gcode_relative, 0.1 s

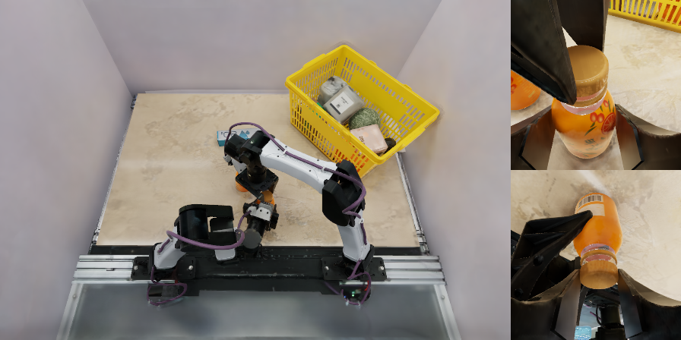R 216 -21 126, 1 -2 -100, 73 -69 2, 38. L 207 -24 65, 95 -32 -5, -32 -95 0, 62. Camera -160 13 972, 48 0 -88, 0 -100 0

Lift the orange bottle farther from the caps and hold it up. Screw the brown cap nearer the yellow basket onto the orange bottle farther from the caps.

T1 G91 G1 X0.0 Y0.0 Z0.0 A0.0 B0.0 C0.0 S24.6
T2 G91 G1 X-0.4 Y0.1 Z0.1 A0.0 B0.0 C0.0 S36.4
